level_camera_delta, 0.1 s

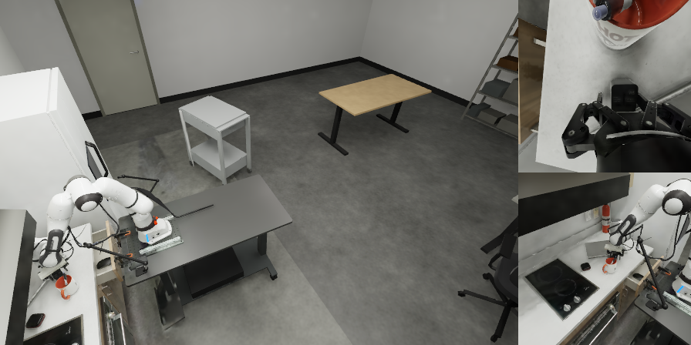R -1220 1569 859, 2 100 2, -66 3 -75, 74. Camera 1584, 0 65 76, 100 0 0

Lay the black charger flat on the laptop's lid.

R497500497497499502460
